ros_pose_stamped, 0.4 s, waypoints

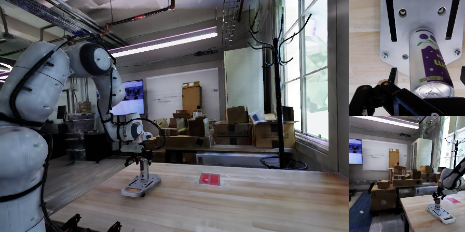R 606 -11 129, 24 -1 -97, 3 100 -1, 87. Camera -210 -496 470, 95 30 -4, 30 -95 -6
pose: {position: {x: 0.6062, y: -0.0108, z: 0.1293}, orientation: {x: 0.012, y: 0.993, z: -0.005, w: 0.119}}
gripper: {position: 0.0874}

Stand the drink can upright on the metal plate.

pose: {position: {x: 0.6018, y: -0.0114, z: 0.1560}, orientation: {x: 0.012, y: 0.993, z: -0.006, w: 0.120}}
